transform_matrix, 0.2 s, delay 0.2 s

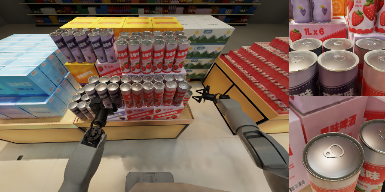R 742 -414 16, 58 73 -35, 78 -63 -1, 89. L 509 280 250, 100 1 0, 1 -100 -1, 89. Base. Camera 160 60 697, 63 0 -77, 0 -100 0
right matrix: 0.226 0.780 0.583 0.742 0.272 -0.625 0.732 -0.414 0.935 -0.007 -0.354 0.016; gripper: 0.089
left matrix: -0.004 0.014 1.000 0.509 -0.005 -1.000 0.014 0.280 1.000 -0.005 0.004 0.250; gripper: 0.089
base: 0.000 0.000 0.000

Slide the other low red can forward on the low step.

right matrix: 0.229 0.783 0.578 0.763 0.267 -0.621 0.736 -0.374 0.936 -0.014 -0.351 -0.024
left matrix: -0.003 0.015 1.000 0.509 -0.006 -1.000 0.015 0.280 1.000 -0.006 0.003 0.250; gripper: 0.090
